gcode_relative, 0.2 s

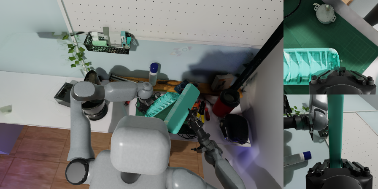R 382 -285 258, 69 57 45, -25 -40 88, 29. L 449 -37 25, -6 -7 -100, -66 75 -1, 3. Camera -114 -40 1119, 56 3 -83, 9 -100 2

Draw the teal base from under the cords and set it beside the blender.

T1 G91 G1 X0.0 Y0.0 Z0.0 A0.0 B0.0 C0.0 S0.0
T2 G91 G1 X-0.6 Y0.1 Z0.7 A0.2 B0.2 C0.0 S0.0
